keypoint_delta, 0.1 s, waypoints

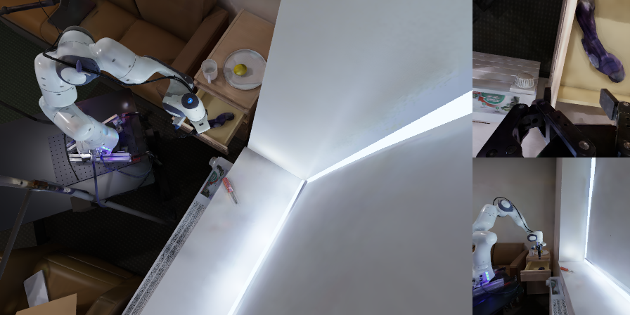R -179 1355 475, 3 100 4, 37 -5 93, 65. Camera 1452, 0 98 22, 100 0 0

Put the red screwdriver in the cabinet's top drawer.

R494480448494500508509501491
